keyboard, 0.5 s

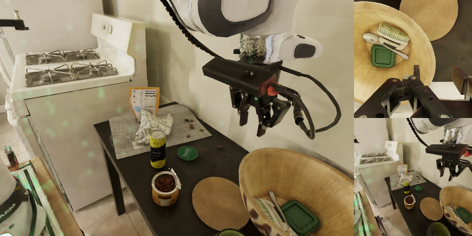R 198 240 362, 18 98 4, -50 5 86, 49. Camera 521, 3 53 85, 100 -6 0

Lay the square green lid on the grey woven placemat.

> d99 f88 s19 k1 e4 l1 x16
